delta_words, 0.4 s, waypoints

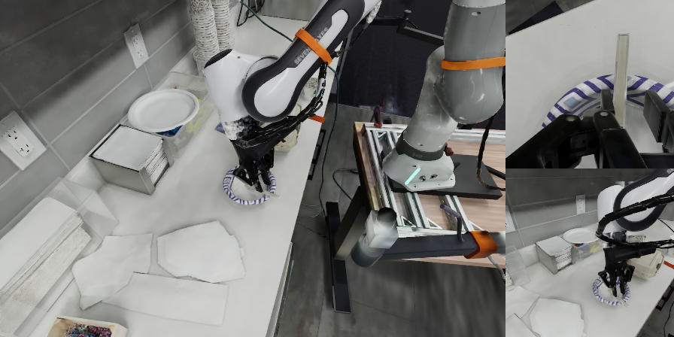R 27 597 440, 29 92 -26, -67 0 -74, 29. Camera 670, 0 77 64, 100 0 0

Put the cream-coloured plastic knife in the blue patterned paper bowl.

R left 13 up 67 away 8 tipaway 0 close 1
